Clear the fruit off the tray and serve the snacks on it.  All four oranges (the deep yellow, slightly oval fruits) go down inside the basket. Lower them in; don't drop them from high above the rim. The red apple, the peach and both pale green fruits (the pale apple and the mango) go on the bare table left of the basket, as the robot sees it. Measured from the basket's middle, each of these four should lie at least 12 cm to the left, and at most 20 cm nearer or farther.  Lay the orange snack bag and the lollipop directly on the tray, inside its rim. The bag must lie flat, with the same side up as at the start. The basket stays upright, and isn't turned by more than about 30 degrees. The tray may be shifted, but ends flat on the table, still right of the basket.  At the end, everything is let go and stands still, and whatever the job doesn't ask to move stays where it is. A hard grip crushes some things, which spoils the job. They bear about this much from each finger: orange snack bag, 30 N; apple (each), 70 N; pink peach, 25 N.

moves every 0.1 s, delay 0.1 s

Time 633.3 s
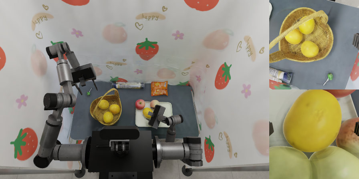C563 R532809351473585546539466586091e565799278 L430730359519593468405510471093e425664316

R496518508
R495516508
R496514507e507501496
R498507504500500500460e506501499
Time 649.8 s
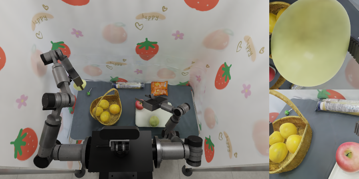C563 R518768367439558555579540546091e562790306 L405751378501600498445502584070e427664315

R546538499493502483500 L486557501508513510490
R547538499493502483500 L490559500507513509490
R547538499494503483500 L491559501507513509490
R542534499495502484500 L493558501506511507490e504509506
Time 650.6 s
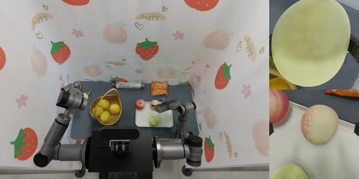C563 R550795366472584546592510538091e583792306 L398800379481597518475478594070e435674319

R502501500 L500544499e484516525
L500532499e485511520
L500521499
L500516500
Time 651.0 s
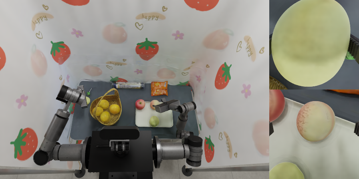C563 R550795366473585546592509538091e584792306 L398813378482597517474478594070e431680327

L500515499
L500508499
hold
hold
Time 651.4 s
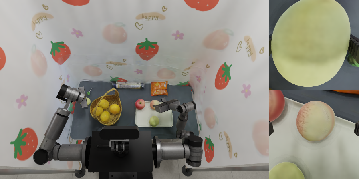C563 R550795366473585546592509538091e584792305 L398817378481597517475478594070e429682330

hold
hold
R499511502 L500500500500501500523
R498521504 L500500500500501500523
R497527504 L500500501500500500517
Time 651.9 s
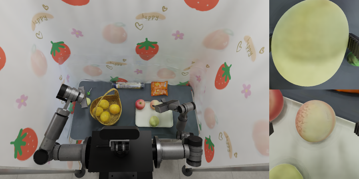C563 R550798367473585546592509538091e585793303 L397817378481597518475478594081e429682330

R496530505
R496526506 L502488497
R496521507 L505476495
R495518508 L507460495
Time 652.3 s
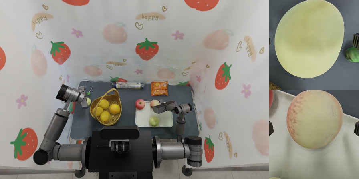C563 R548810370473585546592509537091e585797293 L399812378482597518475478594092e431678325

R495517508 L508448494e511469466
R495515507 L505442497e508469464
R496514507 L503439499
R497508504500500500495 L502444500
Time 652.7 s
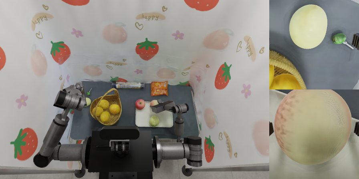C563 R546817374473585546592509537091e585797290 L401789375482597517475479594092e435668313

R499502500500500500495 L501449501
R500500500500500500489 L501464501
R500500500500500500489 L500477501e493488490
R500500500500500500489 L500490500e492491496
